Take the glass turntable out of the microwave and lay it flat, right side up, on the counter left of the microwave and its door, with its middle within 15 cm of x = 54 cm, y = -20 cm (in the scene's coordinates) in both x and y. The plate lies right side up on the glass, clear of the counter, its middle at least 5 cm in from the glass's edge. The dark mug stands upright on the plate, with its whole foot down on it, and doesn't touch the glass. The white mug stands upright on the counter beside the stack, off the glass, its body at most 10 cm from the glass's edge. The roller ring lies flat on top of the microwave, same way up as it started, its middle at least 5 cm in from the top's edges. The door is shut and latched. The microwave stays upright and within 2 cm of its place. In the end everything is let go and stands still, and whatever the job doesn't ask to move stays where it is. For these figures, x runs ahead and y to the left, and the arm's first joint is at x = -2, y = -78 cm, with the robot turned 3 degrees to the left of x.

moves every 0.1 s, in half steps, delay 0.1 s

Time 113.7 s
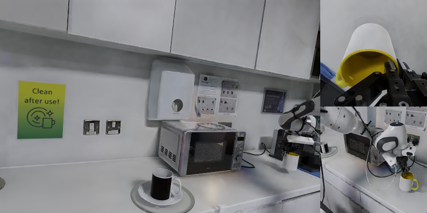C505 R710593559505597525401501514008e692495430

R414492439501486502492
R413490432502484504492
R414488430502484504492
R417490431502484504492
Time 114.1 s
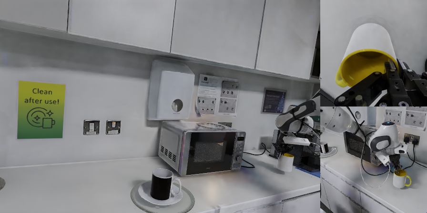C505 R700593554503597525400502507008e691493425

R417490431501486502492
R418492432501486502492
R418492432499486503492
R419492434499486503492
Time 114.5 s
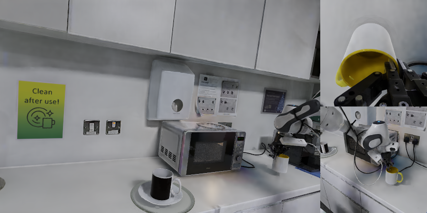C505 R685593545501597525400501497008e692491417

R421490435501486502492
R422490437501486502492
R422490437501486502492
R422490437501486502492
